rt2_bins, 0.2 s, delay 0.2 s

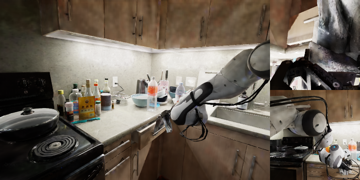R 793 -328 48, 73 -26 -63, 33 94 -1, 79. Camera 262 419 396, 76 -63 -18, -63 -77 3

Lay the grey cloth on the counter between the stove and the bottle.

0 137 146 160 126 123 133 141
